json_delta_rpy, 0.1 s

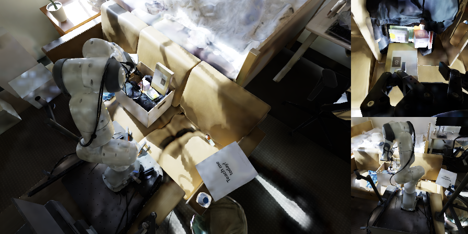R 465 402 113, 37 5 -93, -4 100 4, 73. Camera 47 -350 1056, 33 31 -89, 68 -73 0

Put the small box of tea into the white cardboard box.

{"arm": {"position": {"x": 0.0, "y": 0.1, "z": 0.7}, "rotation": {"roll": -0.1, "pitch": 0.1, "yaw": 0.0}, "grip": 0.82}}
